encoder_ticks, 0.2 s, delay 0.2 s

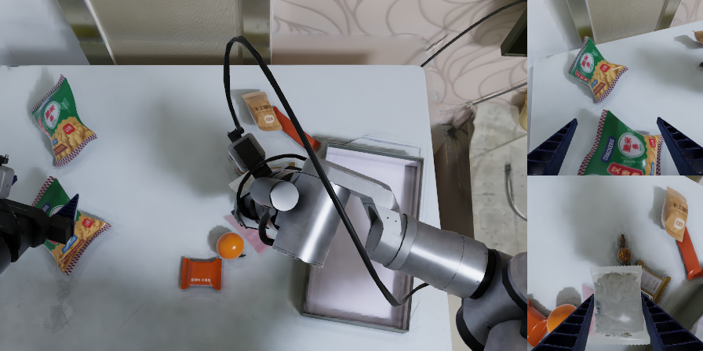R joints -62 -39 52 -105 -49 77 -54, 442 -24 66, 41 29 -87, 58 -81 0, 58. L joints -2 29 22 -127 48 74 102, 431 309 120, 76 -24 -60, -30 -96 0, 103. Camera 133 -31 1027, 33 0 -94, 0 -100 0
1341,1604,2640,852,1487,2930,1431,58,2023,2380,2303,606,2593,2894,3212,103

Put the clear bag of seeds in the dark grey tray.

1468,1491,2554,654,1586,3099,1758,54,2023,2380,2303,606,2593,2894,3212,103
